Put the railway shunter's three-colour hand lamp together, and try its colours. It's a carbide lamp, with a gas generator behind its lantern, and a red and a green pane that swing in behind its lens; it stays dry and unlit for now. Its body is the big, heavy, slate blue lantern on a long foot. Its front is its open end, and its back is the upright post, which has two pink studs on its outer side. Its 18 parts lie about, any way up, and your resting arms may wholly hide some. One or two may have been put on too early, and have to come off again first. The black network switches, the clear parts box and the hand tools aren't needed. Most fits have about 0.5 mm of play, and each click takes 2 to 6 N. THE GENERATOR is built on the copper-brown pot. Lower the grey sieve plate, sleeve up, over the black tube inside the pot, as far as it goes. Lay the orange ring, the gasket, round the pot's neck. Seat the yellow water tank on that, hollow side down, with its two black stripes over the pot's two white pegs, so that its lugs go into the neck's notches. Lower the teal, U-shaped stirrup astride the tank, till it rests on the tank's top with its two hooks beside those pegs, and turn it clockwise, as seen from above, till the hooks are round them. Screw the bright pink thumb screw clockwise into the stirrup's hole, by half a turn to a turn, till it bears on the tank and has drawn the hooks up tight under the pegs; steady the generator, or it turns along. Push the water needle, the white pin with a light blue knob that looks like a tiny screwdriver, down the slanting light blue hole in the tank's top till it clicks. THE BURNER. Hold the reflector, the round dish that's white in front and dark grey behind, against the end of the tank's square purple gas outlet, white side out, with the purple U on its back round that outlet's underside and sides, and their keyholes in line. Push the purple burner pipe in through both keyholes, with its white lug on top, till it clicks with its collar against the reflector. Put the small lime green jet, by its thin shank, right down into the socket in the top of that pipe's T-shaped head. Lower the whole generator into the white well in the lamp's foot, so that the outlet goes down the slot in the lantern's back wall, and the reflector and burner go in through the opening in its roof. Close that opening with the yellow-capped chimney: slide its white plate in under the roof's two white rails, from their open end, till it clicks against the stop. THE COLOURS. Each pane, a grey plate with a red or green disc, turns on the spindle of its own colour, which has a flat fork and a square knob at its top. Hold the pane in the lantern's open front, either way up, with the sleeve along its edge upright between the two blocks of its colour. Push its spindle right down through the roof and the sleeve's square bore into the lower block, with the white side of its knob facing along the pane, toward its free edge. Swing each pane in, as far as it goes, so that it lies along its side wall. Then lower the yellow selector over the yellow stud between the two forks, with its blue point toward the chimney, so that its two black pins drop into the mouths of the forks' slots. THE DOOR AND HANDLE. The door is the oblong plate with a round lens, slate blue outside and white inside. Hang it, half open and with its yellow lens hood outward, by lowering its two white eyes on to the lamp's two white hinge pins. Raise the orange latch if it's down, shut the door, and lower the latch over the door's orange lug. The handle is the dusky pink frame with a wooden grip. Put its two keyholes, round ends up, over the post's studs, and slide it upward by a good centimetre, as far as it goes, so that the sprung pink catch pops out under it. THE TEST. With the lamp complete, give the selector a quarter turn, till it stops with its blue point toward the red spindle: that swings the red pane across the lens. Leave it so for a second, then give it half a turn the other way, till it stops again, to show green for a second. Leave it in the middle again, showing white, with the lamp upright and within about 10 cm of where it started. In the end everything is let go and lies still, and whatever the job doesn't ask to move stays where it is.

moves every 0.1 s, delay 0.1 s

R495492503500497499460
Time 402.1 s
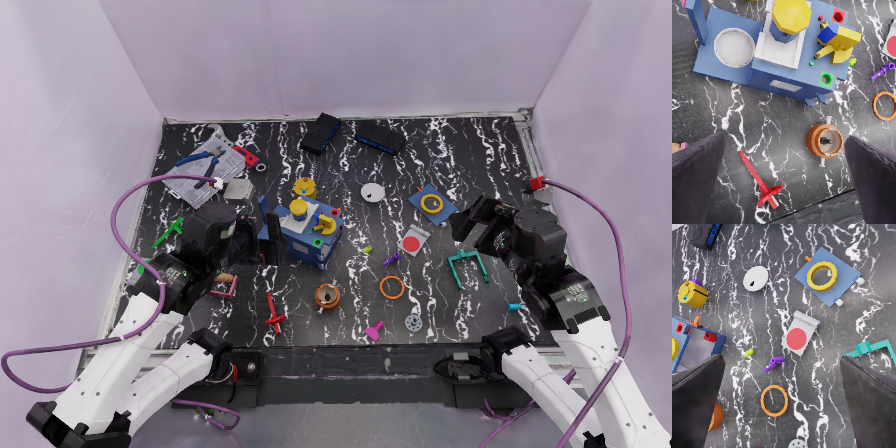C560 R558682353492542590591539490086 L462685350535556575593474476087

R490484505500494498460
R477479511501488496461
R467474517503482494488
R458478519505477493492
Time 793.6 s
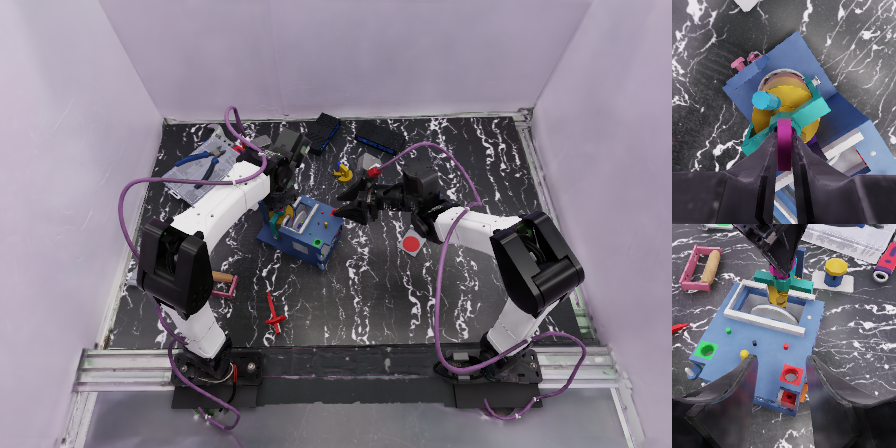C560 R493703374403514521521500598036 L461709387477585548588498547009

L499508500
L499508500
L500507500
L500507500
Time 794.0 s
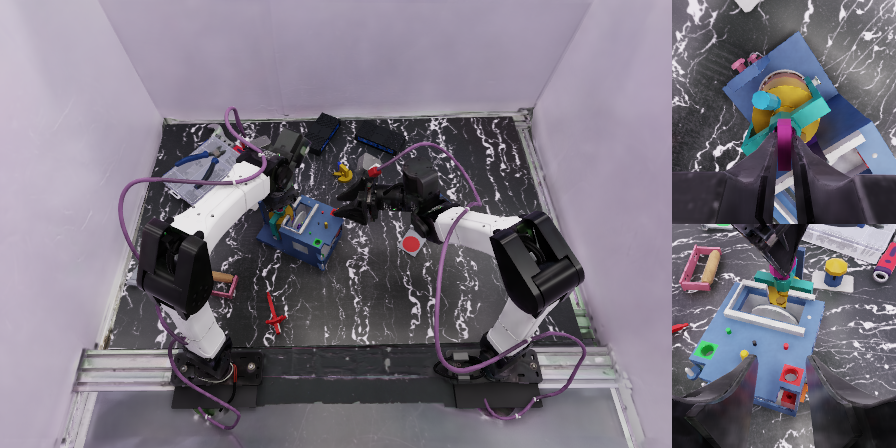C560 R493703374403514521521500598036 L460709387477585548588498547009

L500505500
L500503499
L500503499
L500502499
L500502499
L500502499
L500502499
L500502499
L500502499
L500502499
L499502499
L500501499500500500527
L500500499500500500527
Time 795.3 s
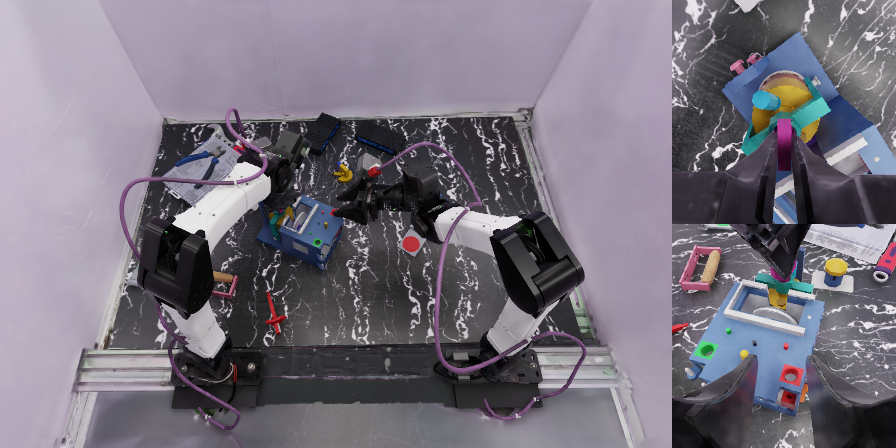C560 R493703374403514521521500598036 L460710387476585548588498547009

L499500499500500500524
L498499497
L498499496
L497499495498501502500
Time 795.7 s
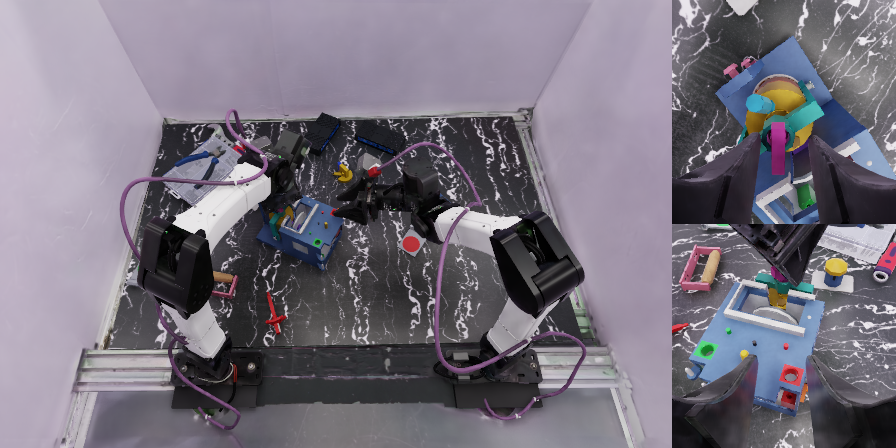C560 R493703374403514521521500598036 L461710388477584549588496548035

L499489492497502502500
L500479490497502502500
L501469488498502502500
L503461490
L502469490
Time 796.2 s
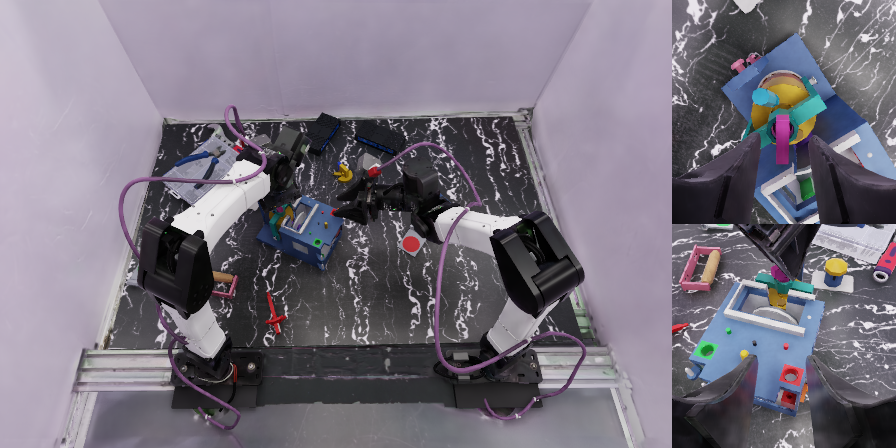C560 R493703374403514521521500598036 L461707388477585548588497548035

L500478490
L497486491
L497487493
L498486495
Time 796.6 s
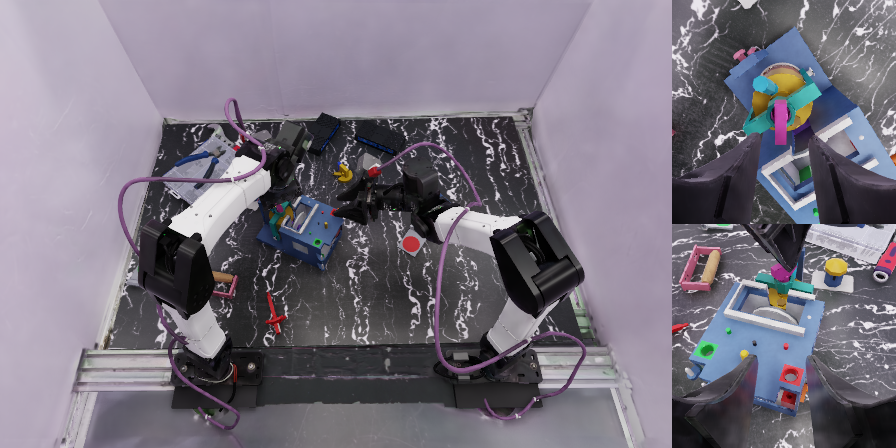C560 R493703374403514521521500598036 L462704386477585547588498547035

L499486496
L499487497
L499489498
L498493499
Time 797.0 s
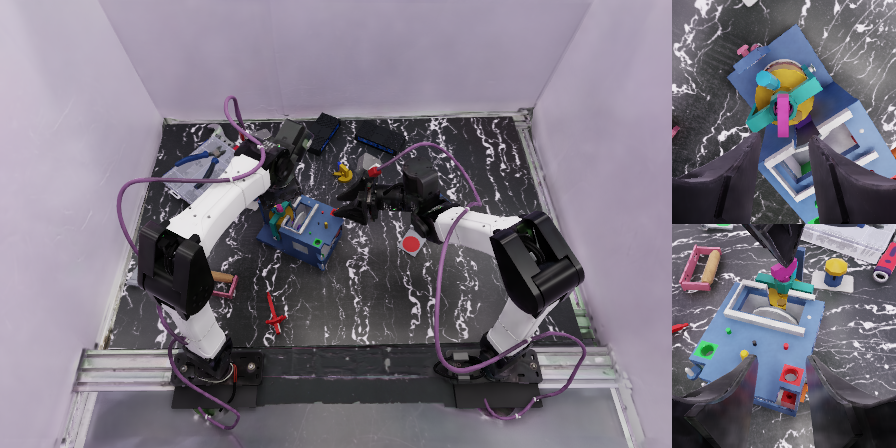C560 R493703374403514521521500598036 L462702385477585547588498547035

L499497500
hold
L500502501
L500502501
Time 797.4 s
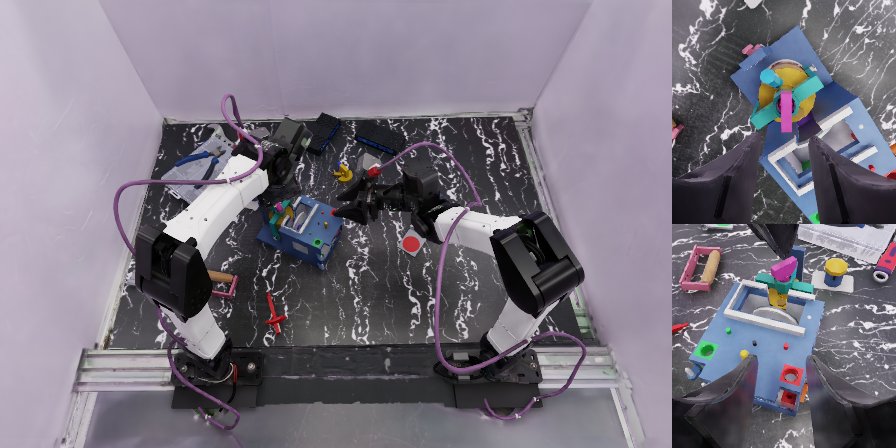C560 R493703374403514521521500598036 L461700385476585548588498547035

L500502501
L501502501
L500502501
L501502501
L501502501
L500502501
R507492506500503499500 L495492505501504495522
R513483513499506498500 L489482509503508489522
R524477519498510496500 L487482513506512487516
R534471523498514495500 L485484516508514485500
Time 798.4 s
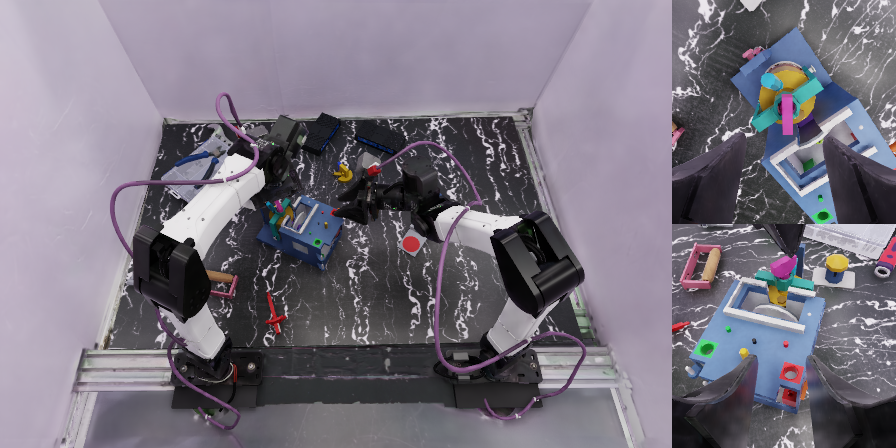C560 R494703375404516522522503597036 L459698386480585549589495545056

R541470522498516494500 L492493515509517487500
R544476518497517493500 L496502516509519488500
R545484515495517492500 L497506519510520490500
R544490512494516492500 L497503520512519491500
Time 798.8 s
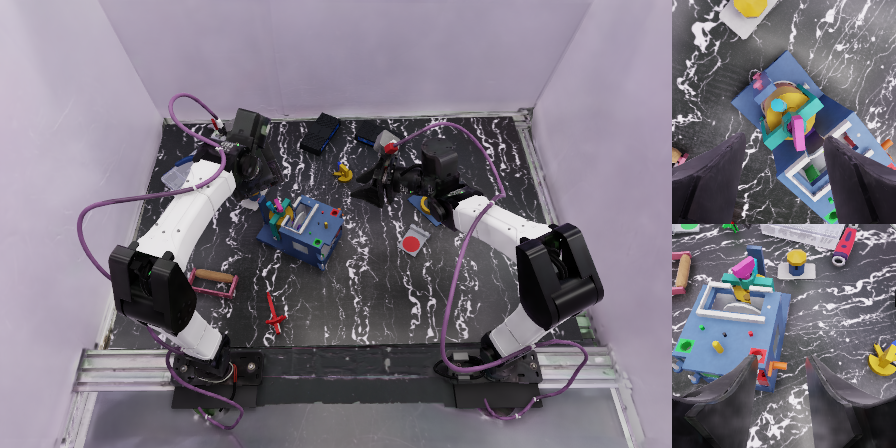C560 R505695382409520535537503593036 L453695390494582557592482536056

R547491510494516491500 L497499521515519492500
R548490507494517491500 L497496522518519493500
R547490504495516491500 L496496521518519494500
R548490499495516491500 L495496522519518496500
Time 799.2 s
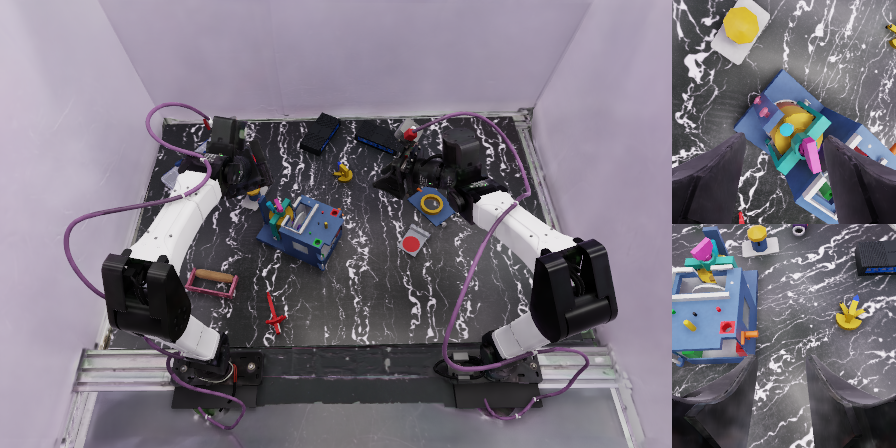C560 R518692386418530548552506585036 L449697394505577564594475523056

R549492496494516491500 L495496523520518497500
R548494495494515491500 L496496521520518498500
R549495491494515491500 L495496520520518499500
R549496488493515491500 L494494520522517500500
